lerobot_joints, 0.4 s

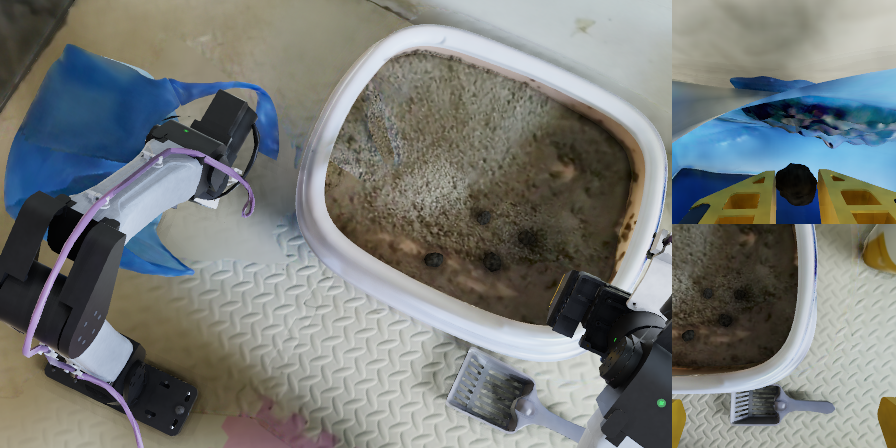R joints -13 78 98 -84 -6 -12, 278 -275 303, 45 1 -89, 0 -100 -1, 93. L joints -2 95 50 -44 -44 75, 269 334 57, 4 69 -72, -97 -15 -19, 16. Camera 39 -65 1136, 24 11 -97, 41 -91 0
{"right_j1.pos": -13.0, "right_j2.pos": 78.2, "right_j3.pos": 98.3, "right_j4.pos": -83.8, "right_j5.pos": -6.3, "right_j6.pos": -11.6, "right_grip.pos": 100, "left_j1.pos": -2.2, "left_j2.pos": 95.4, "left_j3.pos": 50.5, "left_j4.pos": -44.2, "left_j5.pos": -43.9, "left_j6.pos": 75.0, "left_grip.pos": 17}

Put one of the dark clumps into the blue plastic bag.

{"right_j1.pos": -13.0, "right_j2.pos": 78.2, "right_j3.pos": 98.3, "right_j4.pos": -83.8, "right_j5.pos": -6.3, "right_j6.pos": -11.6, "right_grip.pos": 100, "left_j1.pos": -0.1, "left_j2.pos": 96.4, "left_j3.pos": 48.0, "left_j4.pos": -38.2, "left_j5.pos": -44.7, "left_j6.pos": 78.7, "left_grip.pos": 13}
